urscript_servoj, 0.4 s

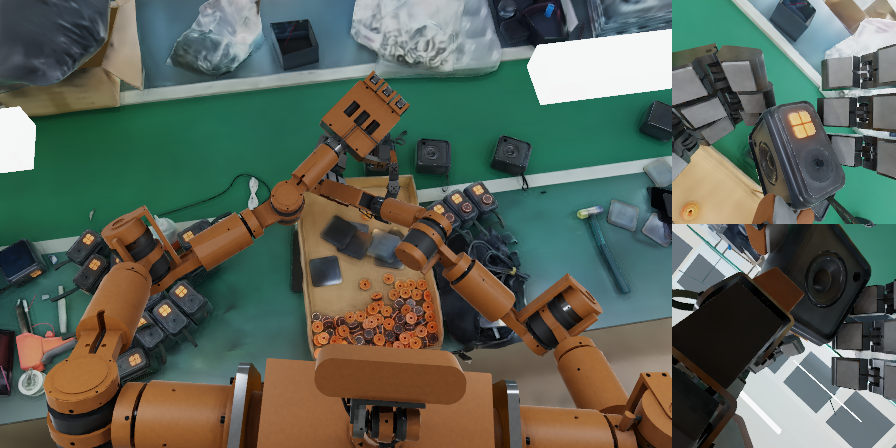R joints 147 -96 -143 -67 -136 -49 61, 643 -5 193, 84 -46 28, -38 -87 -31, 65, tips -128 -42 141, -181 -131 127, -144 -150 129, -116 -173 118. L joints -142 -84 -25 67 -129 16 -81, 646 0 228, 5 15 -99, 98 17 7, 53, tips -135 56 132, -152 123 129, -122 145 129, -96 168 116. Camera -46 55 1355, 39 2 -92, 6 -100 1
servoj([2.5636, -1.6773, -2.5000, -1.1715, -2.3681, -0.8619, 1.0580]) # right
rq_move(109) # right
set_thumb([-0.128, -0.042, 0.141]) # right
set_index([-0.181, -0.131, 0.127]) # right
set_middle([-0.144, -0.150, 0.129]) # right
set_ring([-0.116, -0.173, 0.118]) # right
servoj([-2.4730, -1.4722, -0.4297, 1.1670, -2.2578, 0.2729, -1.4128]) # left
rq_move(143) # left
set_thumb([-0.135, 0.056, 0.132]) # left
set_index([-0.152, 0.123, 0.129]) # left
set_middle([-0.122, 0.145, 0.129]) # left
set_ring([-0.096, 0.168, 0.116]) # left

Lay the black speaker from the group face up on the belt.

servoj([2.5636, -1.6775, -2.5000, -1.1708, -2.3681, -0.8618, 1.0612]) # right
rq_move(112) # right
set_thumb([-0.129, -0.041, 0.141]) # right
set_index([-0.181, -0.131, 0.128]) # right
set_middle([-0.143, -0.150, 0.129]) # right
servoj([-2.4990, -1.4636, -0.4007, 1.1808, -2.3087, 0.2944, -1.3963]) # left
rq_move(92) # left
set_thumb([-0.135, 0.052, 0.134]) # left
set_index([-0.171, 0.140, 0.128]) # left
set_middle([-0.144, 0.167, 0.127]) # left
set_ring([-0.118, 0.192, 0.115]) # left
